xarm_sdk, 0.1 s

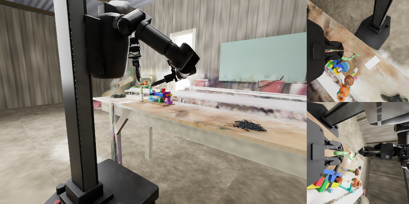R 373 -60 169, -31 87 -38, 94 34 3, 16. L 324 42 204, 7 -11 -99, 83 56 0, 1. Camera -577 -840 258, 76 62 -18, 63 -77 0
right.set_servo_cartesian([372.5, -59.6, 169.5, 175.8, -67.4, 113.9])
right.set_gripper_position(146)
left.set_servo_cartesian([324.0, 42.1, 203.8, 179.9, 7.4, 124.1])
left.set_gripper_position(11)

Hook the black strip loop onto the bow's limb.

right.set_servo_cartesian([372.7, -59.7, 169.6, 175.6, -67.4, 114.1])
right.set_gripper_position(0)
left.set_servo_cartesian([323.5, 40.9, 194.6, 180.0, 7.3, 124.0])
left.set_gripper_position(0)
